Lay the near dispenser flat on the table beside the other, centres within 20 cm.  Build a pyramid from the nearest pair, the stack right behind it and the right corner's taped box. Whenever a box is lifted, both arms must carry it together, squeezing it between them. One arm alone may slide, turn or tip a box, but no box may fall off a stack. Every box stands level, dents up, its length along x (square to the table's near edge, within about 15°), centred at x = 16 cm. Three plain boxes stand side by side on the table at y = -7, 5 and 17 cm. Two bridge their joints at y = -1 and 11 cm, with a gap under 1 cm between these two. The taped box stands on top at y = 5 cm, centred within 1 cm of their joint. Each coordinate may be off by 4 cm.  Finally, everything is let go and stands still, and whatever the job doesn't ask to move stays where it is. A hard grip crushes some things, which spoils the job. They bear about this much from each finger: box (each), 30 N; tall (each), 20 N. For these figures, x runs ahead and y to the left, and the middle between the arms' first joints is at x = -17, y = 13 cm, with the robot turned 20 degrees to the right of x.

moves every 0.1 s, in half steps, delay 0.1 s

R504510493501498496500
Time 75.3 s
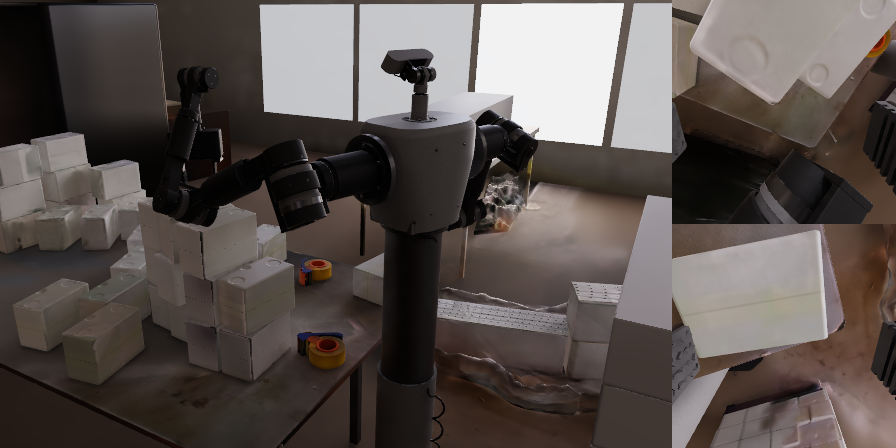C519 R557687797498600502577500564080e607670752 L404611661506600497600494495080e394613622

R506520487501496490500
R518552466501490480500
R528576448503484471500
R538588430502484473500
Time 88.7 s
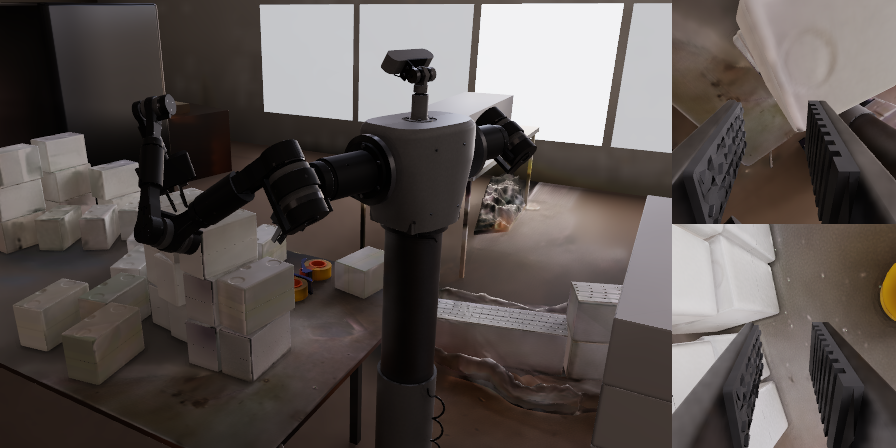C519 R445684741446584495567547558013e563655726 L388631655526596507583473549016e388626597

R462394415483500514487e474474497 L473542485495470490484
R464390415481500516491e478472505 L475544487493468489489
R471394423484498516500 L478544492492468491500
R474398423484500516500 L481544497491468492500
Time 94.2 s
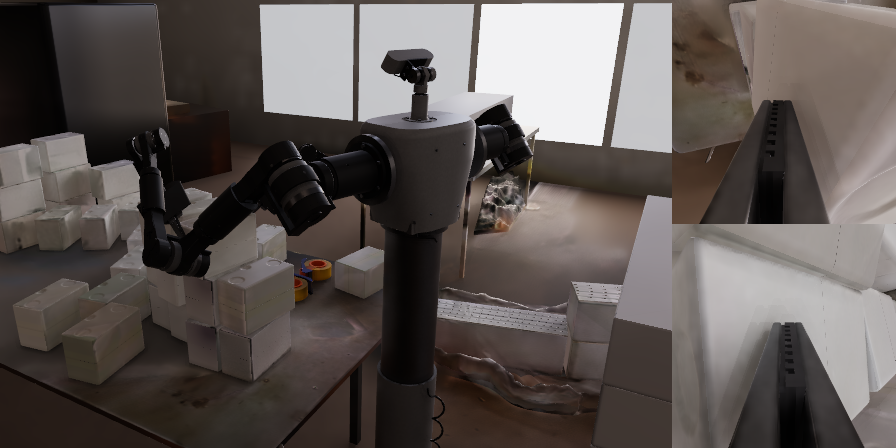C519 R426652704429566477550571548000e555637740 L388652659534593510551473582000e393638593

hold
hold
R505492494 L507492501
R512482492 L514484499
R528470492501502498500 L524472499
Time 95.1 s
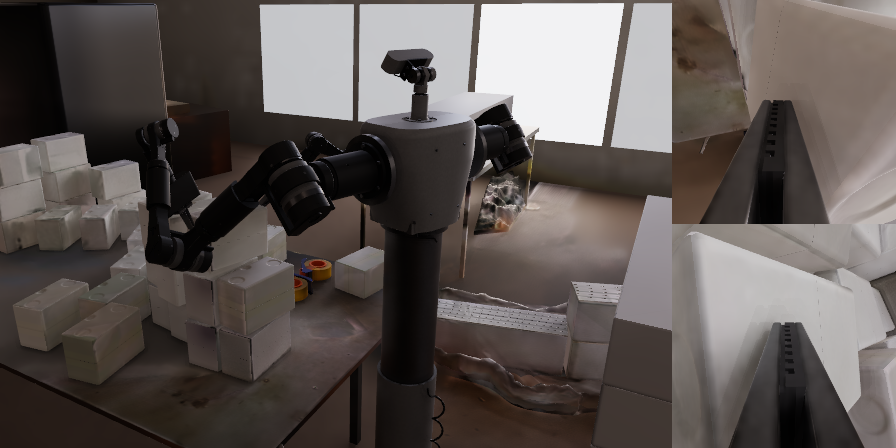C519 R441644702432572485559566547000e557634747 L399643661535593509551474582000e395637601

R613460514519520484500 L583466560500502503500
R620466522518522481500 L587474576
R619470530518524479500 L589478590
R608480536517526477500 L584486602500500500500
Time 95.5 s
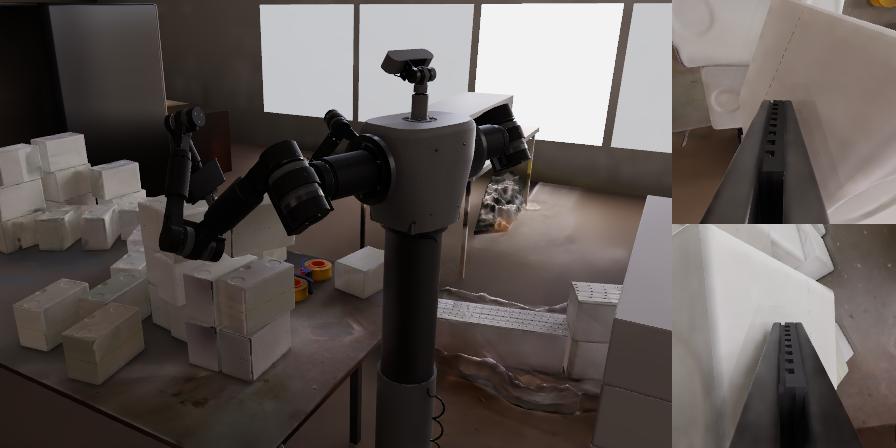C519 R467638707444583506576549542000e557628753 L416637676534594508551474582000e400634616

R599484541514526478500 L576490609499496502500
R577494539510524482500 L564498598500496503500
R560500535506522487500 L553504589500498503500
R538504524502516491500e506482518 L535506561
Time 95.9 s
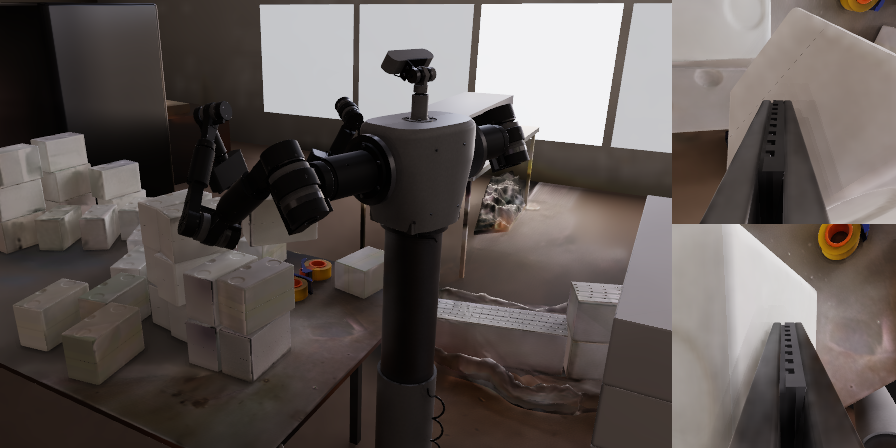C519 R485637715460589521590533530000e556622755 L428637697531595509548476584000e407631630

R520504514501510496500e506480518 L523504538500498500500
R508500509 L511502517
L506500505
hold
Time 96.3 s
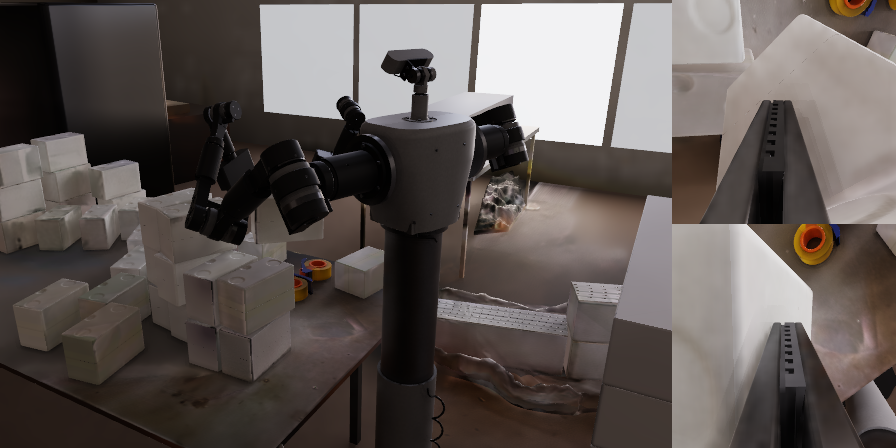C519 R488638717463590524591531526000e557620757 L431638701531595509547476585000e410629634

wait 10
R505502504500504500500 L508504515
R512506510500510500500 L514506527
R527520518501518496500 L526520550499496502500
R540534524501526493500 L536534572499494502500
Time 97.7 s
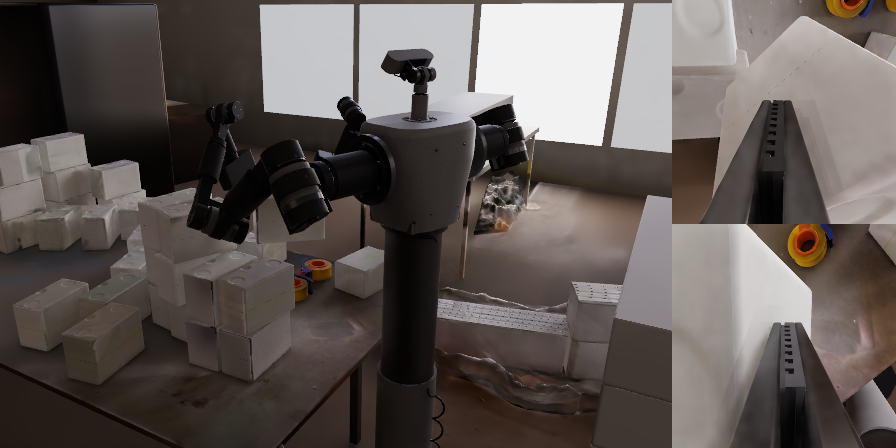C519 R492640719466590527594529519000e558622758 L433640707530595510546477586000e413629637

R545562517500534494500e517528504 L546560578500496500500
R546582510498538496500e523544498 L549582575500496500500
R547600497501534496500 L552600559
R546614486500534497500 L555612546498498499500
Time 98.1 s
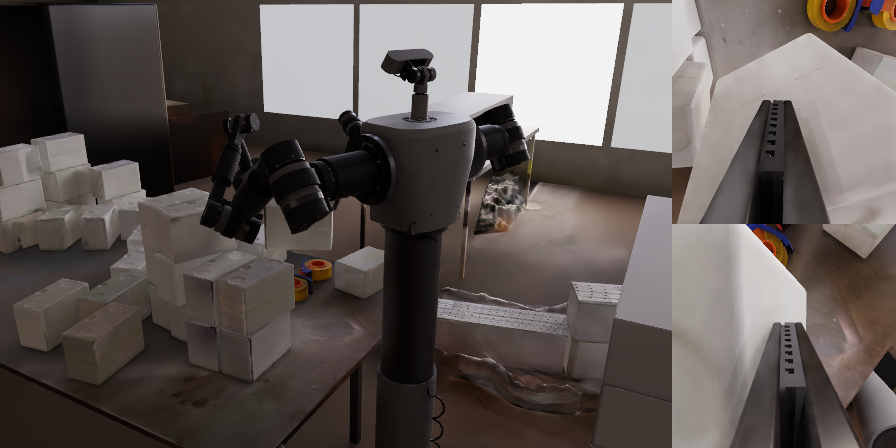C519 R502655722478591535596526493000e562630756 L442655724528595512542476588000e420632642

R541604479498526499500 L552604528
R536592476498520499500 L547592516497504497500e519532493
R527564481500514500500 L535566508e507516495
R517540486500508500500 L521540502
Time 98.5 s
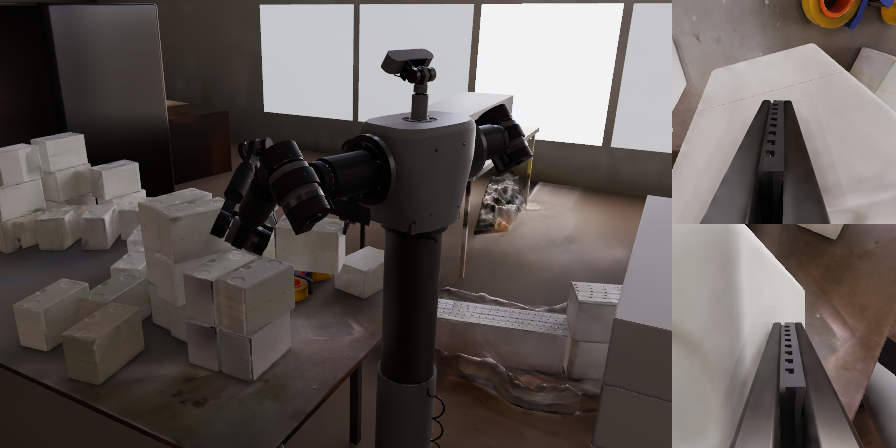C519 R509674717484591538594526478000e567642752 L450674729529595511542477587000e425638642

R507518495 L510518501
R501506498 L506506500
hold
hold
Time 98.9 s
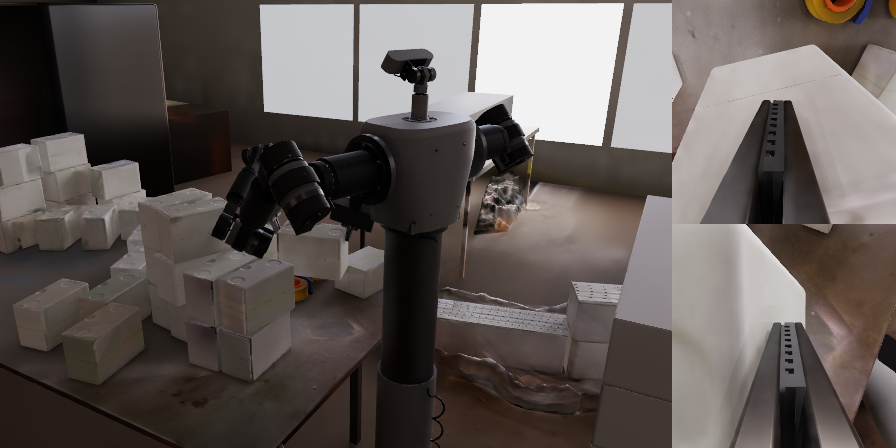C519 R510676717485591539594526477000e569645751 L451676729530595511543477587000e426640641

R504512498 L510512501500502497500
R510526495500504500500 L517526501
R524554487500512500500 L534554503500504497500
R539576478499516502500 L551578504498506496500
R557596470500516500500 L572598501497508495500e529530496
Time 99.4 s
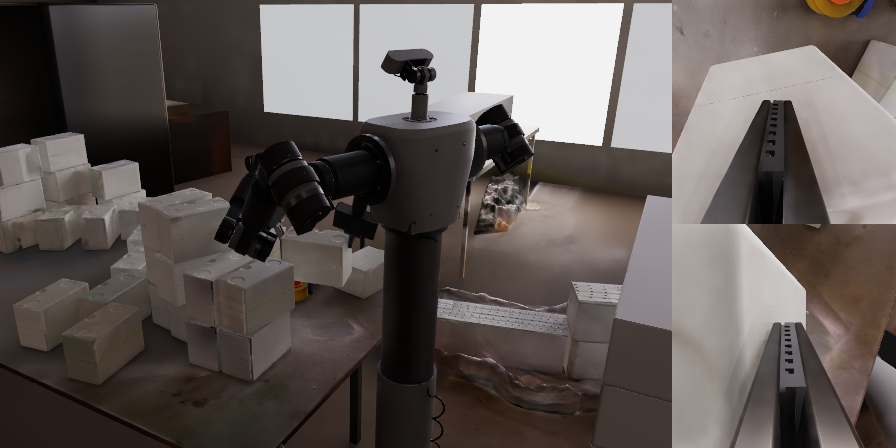C519 R515686714487591540592527470000e574651748 L457686730532594510544476587000e430644641

R565606469500516500500 L584606500498510496500e534530497
R568610466500514500500 L582608496497512497500
R572612467500514500500 L587612493495512496500
R563602475498512499500 L579602493497508495500
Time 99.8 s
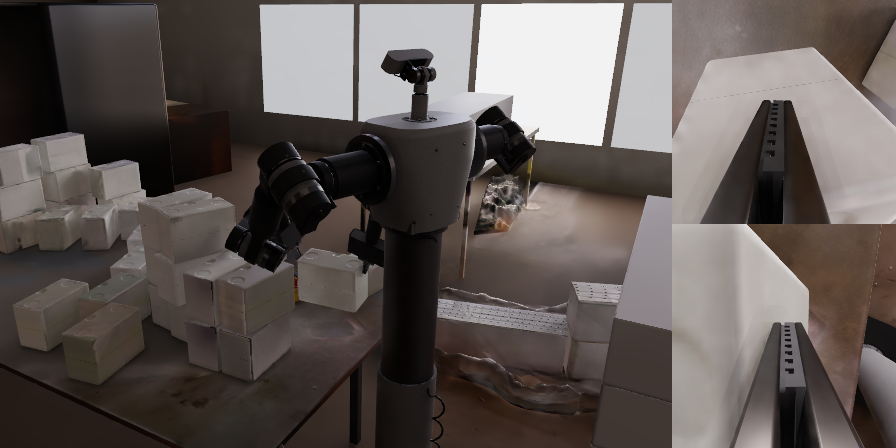C519 R528708707490590541587528460000e586664743 L474709731534594507550476583000e437650641

R552594479498508499500e579562456 L566592493497508495500
R532566487e565550458 L539564494497506497500
R522546490 L521540494
R506522500 L511520496
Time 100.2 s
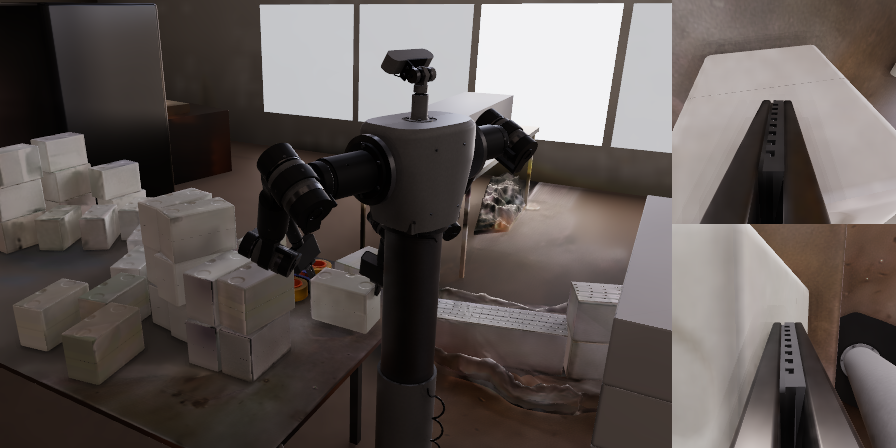C519 R536722704492591541586527457000e597672737 L482723730536593505552476582000e444653641

R503506503 L505506497
hold
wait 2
R500508506 L506510502
R504518508496502502500 L507520504497500500500
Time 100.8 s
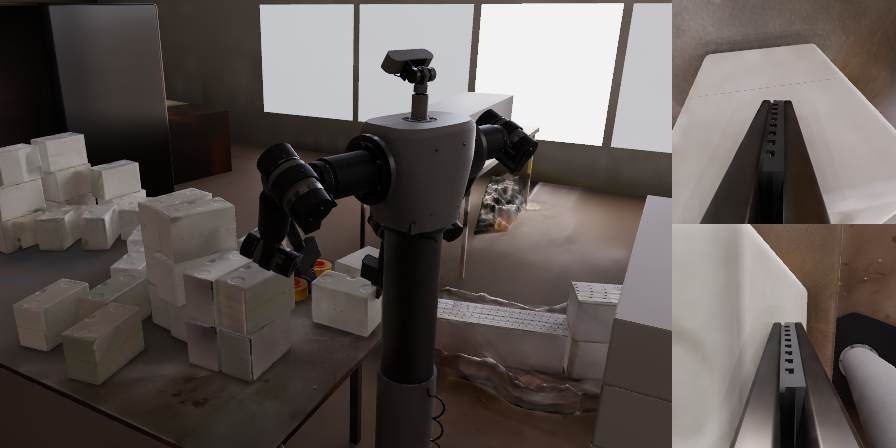C519 R536725704492591540586527456000e600673737 L483725730536593504552476582000e446653642

R504520508 L509520502494500500500
R504518508e528514492 L509516502
R507510501e529516485 L500508506
R516504493 L491504508
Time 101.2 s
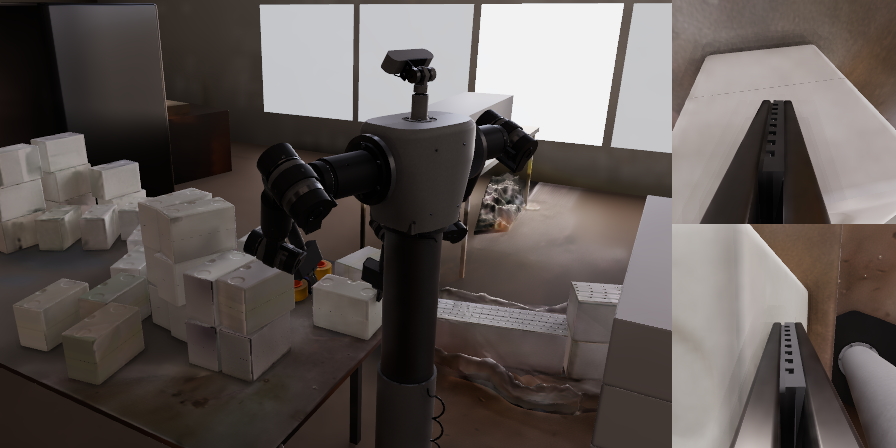C519 R538727705492591540585527455000e603674736 L484728731536593502552478583000e447652644

R519492487498496499500 L478484508
R523480482497494497500 L468468507
R511464481492488491500 L453430494498498499500
R498454480489478483500 L443400478498496496500
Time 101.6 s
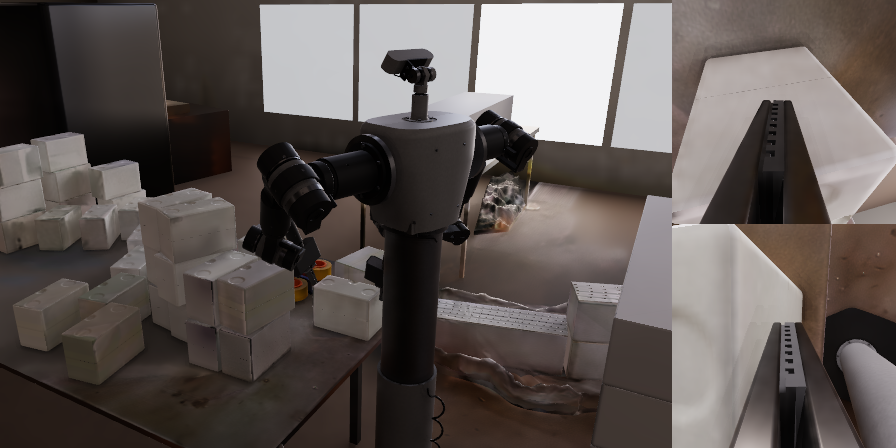C519 R541723702494593537588522459000e602674736 L480720730538593500552478582000e443650644

R476448485487474484500 L436386464500494494500
R463448487488472487500 L438386453498494493500
R452450491485470490500 L438386443499494489500
R447452495484468491500 L438390437500492487500
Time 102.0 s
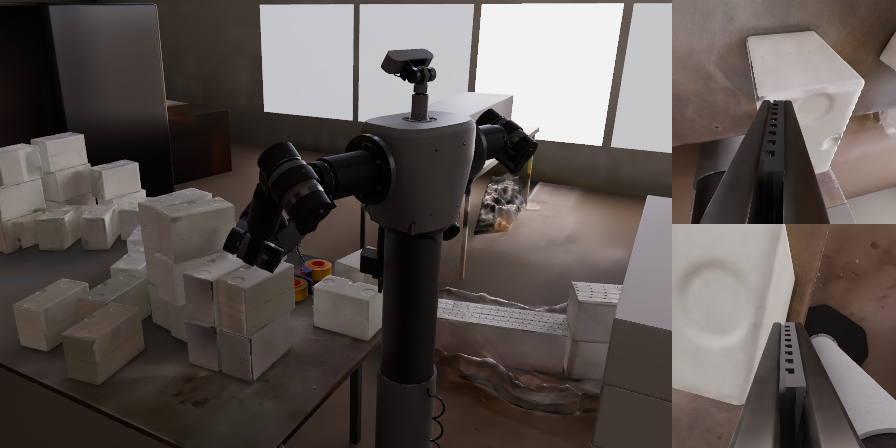C519 R535713698498597525597508478000e594670738 L468696721544590500547476585000e430649636

R437456497483468499500 L431402426502490486500e425502434
R429458498479468506500 L429410417503488481500e427506422
R425464502475468511500 L421426405504486480500
R422470505474470512500 L418438402505486478500
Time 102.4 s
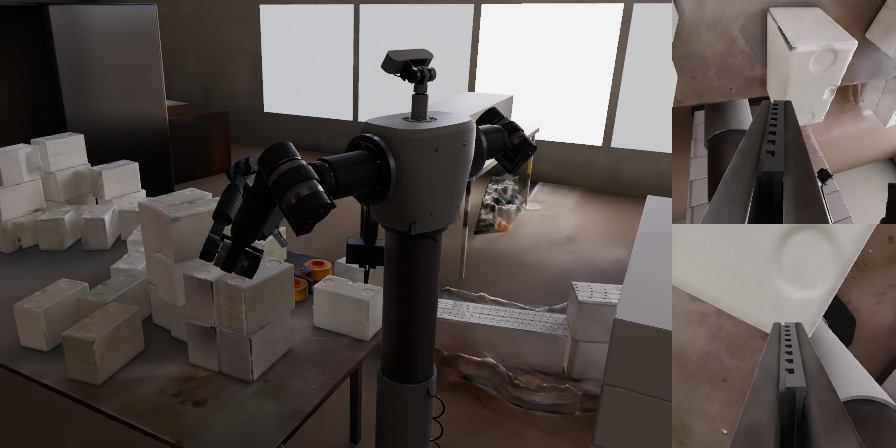C519 R521704696491599507600509503000e587665743 L455675704556583506537469588000e417651621

R422474505473472514500 L417454394505486478500
R421474507471474512500 L417464388507484480500
R428476508475476511500 L419478385505484481500
R428478505477476512500 L418486384505486481500
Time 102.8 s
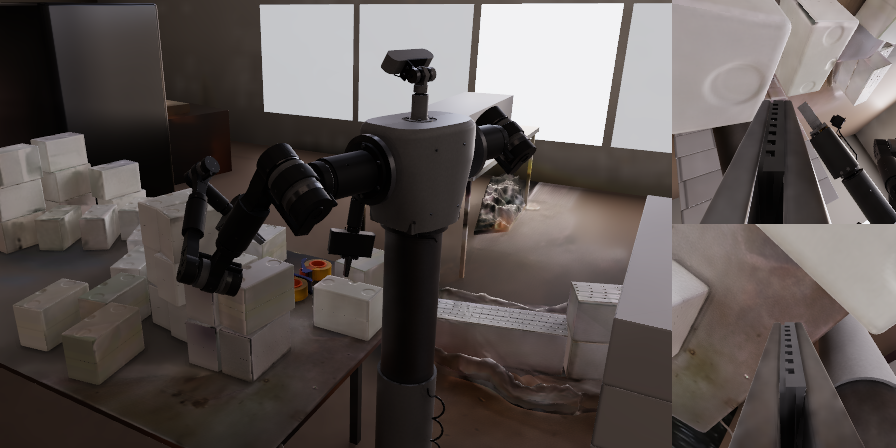C519 R504699696483597483595520522000e585661748 L439666681568571516522460589000e409655597

R428476502478474513500 L417496381504484480500
R426474503480474514500 L419504376501482480500
R424472504479472519500 L427524378501480480500
R418468501476468522500 L432540380502476479500e538528375
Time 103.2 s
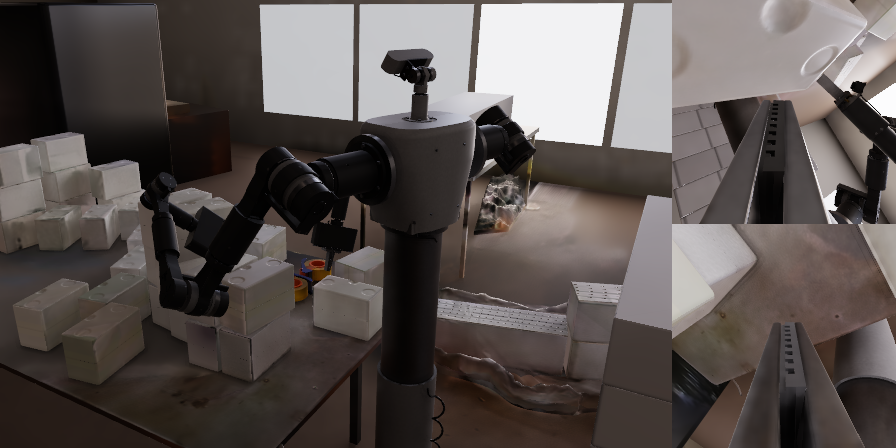C519 R489694696478590463585537538000e581657749 L423666656576559527505453588000e409660571

R416470500475468526500 L448562394504470477500e564540387
R412466499471468531500 L462580408507464477500
R423482495472474524500 L483592431505468481500
R431496492475478521500e456488463 L496596452503470484500
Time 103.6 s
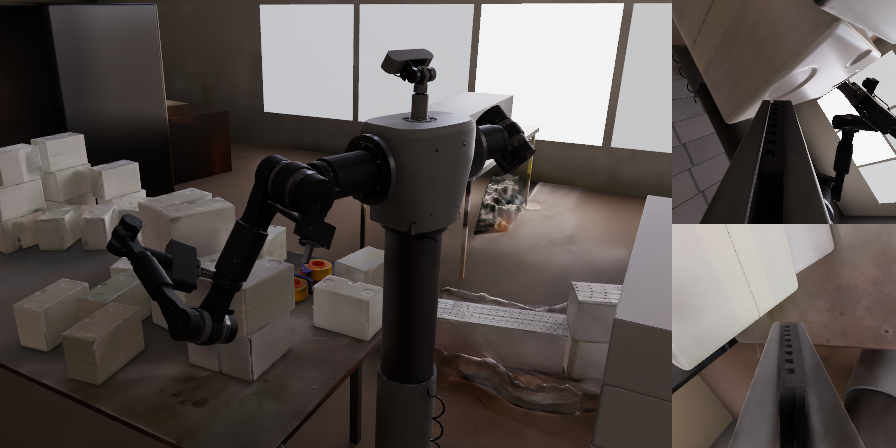C519 R471688695473575440564561547000e575655746 L414680638575546547478450584000e421667552

R453510487484486513500 L508576478502482488500
R475518487492496504500 L512552495501492496500
R489512491 L506524502
R497504497 L503506500
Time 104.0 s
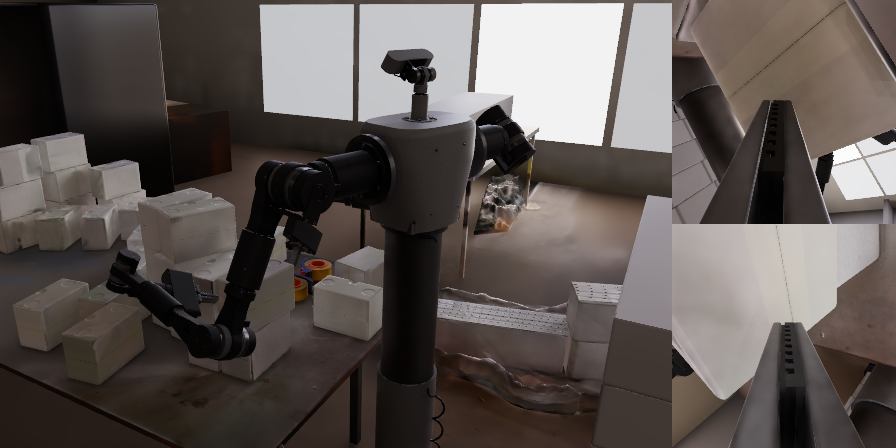C519 R464691693472569433557568546000e570654742 L415692635573542555467451581000e430671546

hold
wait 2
R492500491500500503500 L508500509500498494500
R484498481500498506500 L517500520498496490500
R480498470 L524500528496496489500
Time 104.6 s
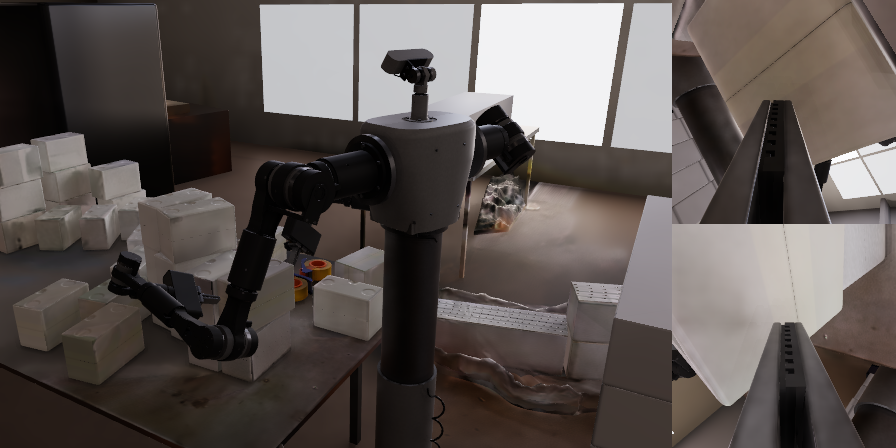C519 R463690692471568432555570546000e569653740 L416692637573540555465452581000e431672547

R474498465499500504500 L528498534496496492500
R482498475 L521498525
R492500485 L512500510
R494500492 L506500505
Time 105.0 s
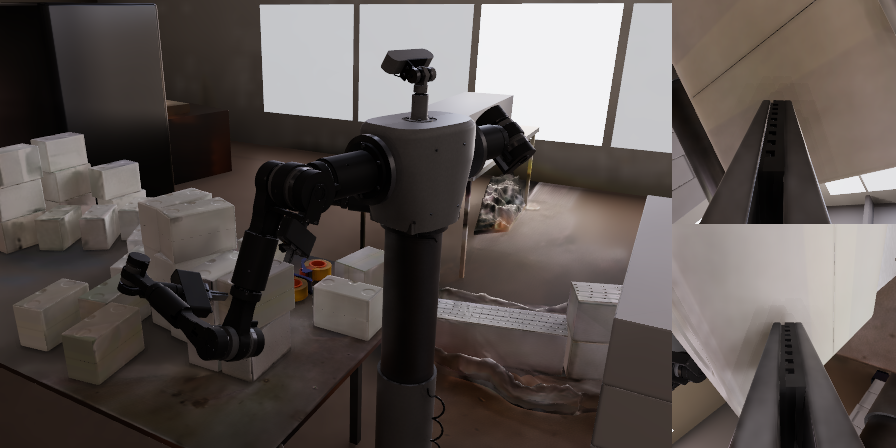C519 R459690687470567432554571545000e566653737 L420692642574538556462455581000e434674549

R495500493 L505500507
R497500495e495490509 L503500505
R497500495e495488512 L503500505
L503500503
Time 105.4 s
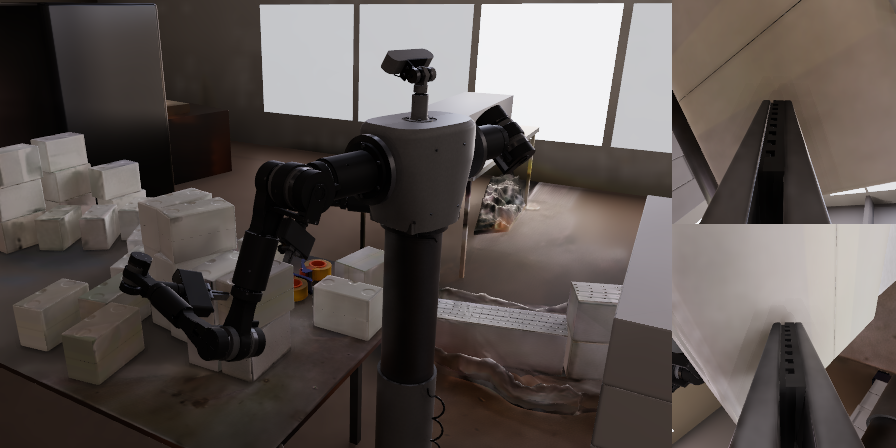C519 R458690686470567432554571546000e566652737 L421692642574538556461455581000e434674549

hold
hold
hold
L502500501
R498500496 L503500503
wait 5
R500486497 L503488503
R503474497 L504476501
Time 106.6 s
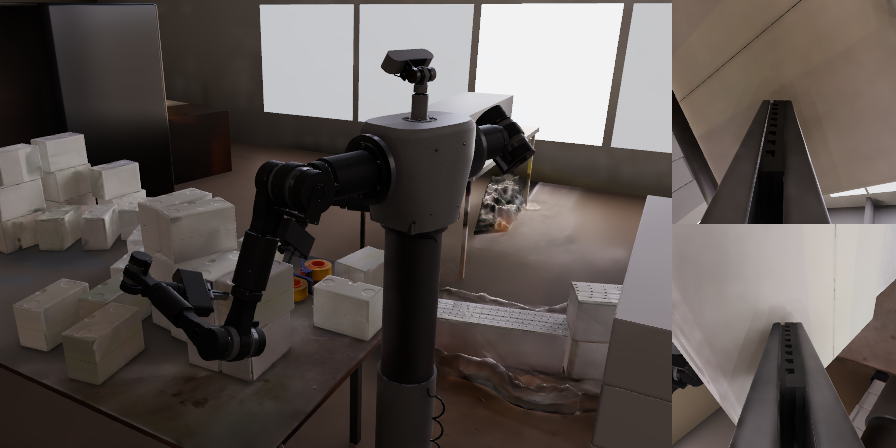C519 R458690686470568433555570546000e566652739 L421692643573539556461456581000e433674549

R520464488495498506500 L517464496500508500500
R537456481489500509500 L529458493500516500500
R567468470483502514500 L549466489500526500500
R588480461478502520500 L564476486500532500500
